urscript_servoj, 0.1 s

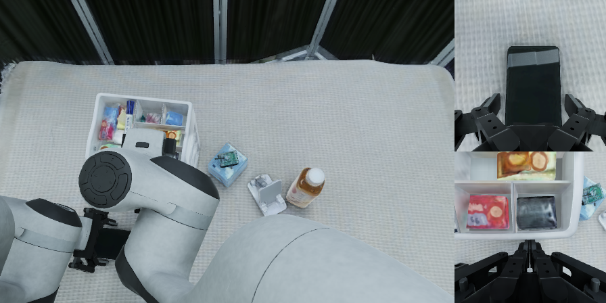R joints 23 3 26 -137 -25 147 27, 363 140 186, 27 -1 -96, -4 -100 0, 1. L joints -7 6 20 -169 -64 154 124, 243 288 15, -2 -38 -93, -100 6 0, 85. Camera 173 -5 884, 36 1 -93, 6 -100 1
servoj([0.4071, 0.0587, 0.4591, -2.3906, -0.4393, 2.5655, 0.4744]) # right
rq_move(251) # right
servoj([-0.1152, 0.1060, 0.3447, -2.9437, -1.1136, 2.6877, 2.1627]) # left
rq_move(1) # left

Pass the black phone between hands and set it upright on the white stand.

servoj([0.4075, 0.0616, 0.4590, -2.3915, -0.4404, 2.5629, 0.4773]) # right
rq_move(255) # right
servoj([-0.1125, 0.1118, 0.3413, -2.9394, -1.1176, 2.6838, 2.1638]) # left
